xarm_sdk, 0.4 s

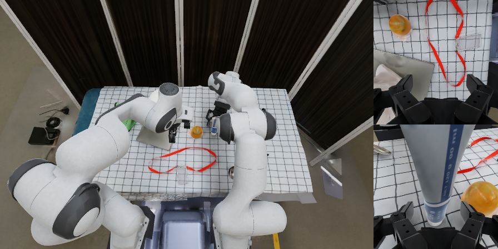R 524 -163 61, -73 24 -63, 27 96 5, 74. L 366 55 264, 0 0 -100, -100 0 0, 85. Camera -116 -35 1184, 50 3 -86, 6 -100 0
right.set_servo_cartesian([524.1, -163.1, 60.9, 175.8, -50.5, 167.3])
right.set_gripper_position(742)
left.set_servo_cartesian([365.8, 55.4, 264.2, 179.8, -0.1, -90.2])
left.set_gripper_position(846)

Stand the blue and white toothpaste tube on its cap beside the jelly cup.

right.set_servo_cartesian([563.7, -186.7, 105.5, 175.8, -50.2, 167.2])
right.set_gripper_position(743)
left.set_servo_cartesian([365.9, 55.2, 264.2, 179.8, -0.1, -90.2])
left.set_gripper_position(850)
